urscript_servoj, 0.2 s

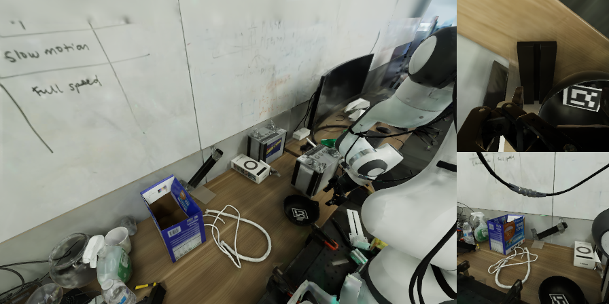R joints -72 30 14 -140 58 156 -150, 274 -320 110, 35 26 -90, -57 82 2, 80. Camera 109 394 836, 63 -49 -60, -63 -77 -3
servoj([-1.2494, 0.5167, 0.2525, -2.4383, 1.0141, 2.7154, -2.6127])
rq_move(16)

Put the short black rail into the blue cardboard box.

servoj([-1.2893, 0.7119, 0.2833, -2.2990, 1.0528, 2.7613, -2.7116])
rq_move(15)
